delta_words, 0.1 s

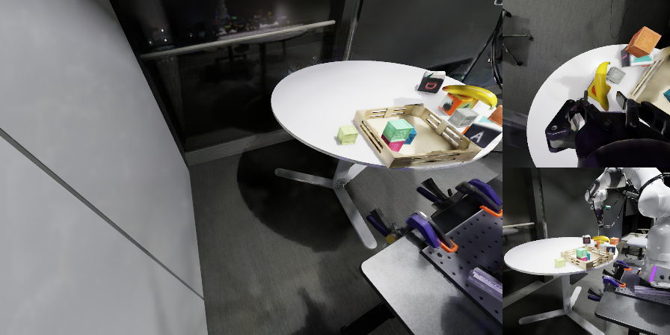R 859 342 777, 10 98 -14, -83 1 -55, 66. Camera 543, -6 72 69, 100 8 0

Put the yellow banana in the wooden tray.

R left 4 down 7 away 9 tipnear 1 ccw 2 tipleft 1 open 1
